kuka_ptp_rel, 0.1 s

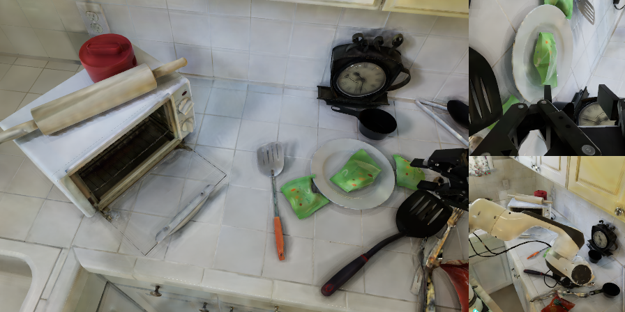R joints -14 14 -43 -109 64 103 -26, 504 -368 149, 64 46 -62, 51 36 78, 56. Camera 212 84 786, 54 -10 -84, -19 -98 -1

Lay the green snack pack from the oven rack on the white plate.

PTP_REL {A1 0.05, A2 -0.03, A3 -0.02, A4 -0.03, A5 0.00, A6 0.03, A7 0.00}
GRIP(56.3)
